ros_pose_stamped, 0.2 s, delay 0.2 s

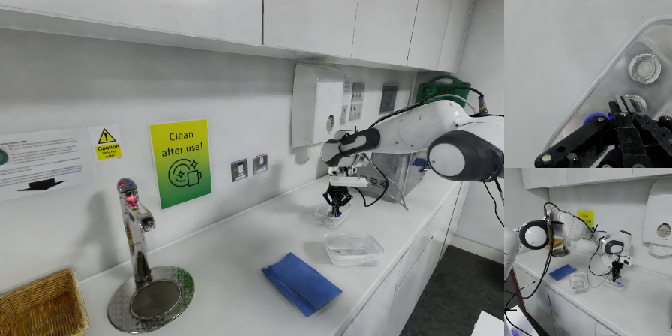R 650 -190 33, -7 11 -99, 65 76 4, 3. Camera 141 643 539, 75 -58 -32, -61 -79 0
pose: {position: {x: 0.6496, y: -0.1899, z: 0.0335}, orientation: {x: -0.345, y: -0.936, z: -0.038, w: 0.050}}
gripper: {position: 0.0025}

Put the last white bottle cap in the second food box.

pose: {position: {x: 0.6528, y: -0.1870, z: 0.0277}, orientation: {x: -0.333, y: -0.941, z: -0.038, w: 0.051}}
gripper: {position: 0.0000}
